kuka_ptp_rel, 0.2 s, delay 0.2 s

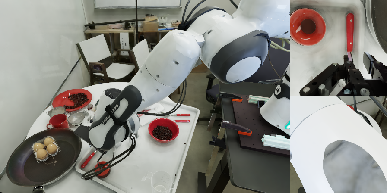R joints 28 83 -14 -71 58 172 73, 719 151 77, 38 6 -92, 92 -17 36, 22. Camera 361 566 731, 21 -78 -59, -96 -26 0

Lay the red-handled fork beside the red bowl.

PTP_REL {A1 0.20, A2 0.23, A3 -0.41, A4 0.24, A5 -0.22, A6 -0.39, A7 0.54}
GRIP(23.2)
